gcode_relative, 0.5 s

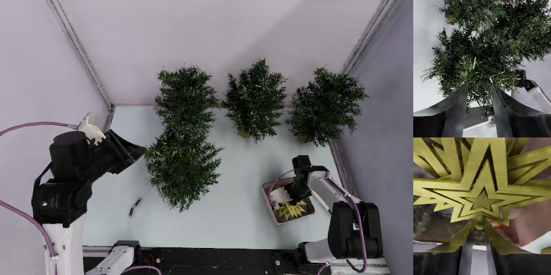R 254 -336 33, 0 1 -100, 91 42 0, 17. L 233 235 420, 82 -32 -48, 10 -74 67, 35. Camera -82 33 980, 55 2 -84, 2 -100 -1

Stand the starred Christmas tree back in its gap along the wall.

T1 G91 G1 X0.0 Y0.0 Z0.0 A0.0 B0.0 C0.0 S0.0
T2 G91 G1 X-0.5 Y6.6 Z-11.3 A-7.6 B7.8 C-1.3 S34.9
